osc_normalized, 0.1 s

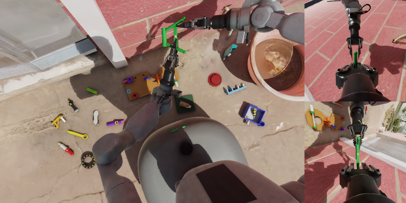R 602 -119 417, 39 79 -47, -17 56 81, 31. L 558 -87 387, 77 -44 47, 17 -56 -81, 12. Camera 312 99 1142, 5 -2 -100, -32 -95 0

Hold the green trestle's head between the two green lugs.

[0.013, 0.033, -0.024, 0.000, 0.000, 0.000, 0.35, 0.000, 0.000, 0.000, 0.000, 0.000, 0.000, 1.00]
